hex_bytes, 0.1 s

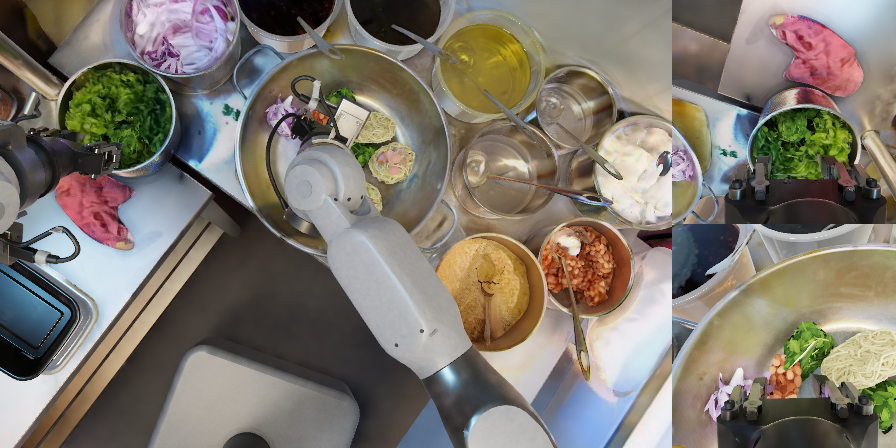R 50 921 261, 2 86 52, 91 19 -35, 46. L -258 778 182, 10 92 37, -97 1 24, 51. Camera 949, 8 99 9, 100 -8 0

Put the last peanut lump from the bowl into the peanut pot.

8008008008008008008D58008008008008008006AD
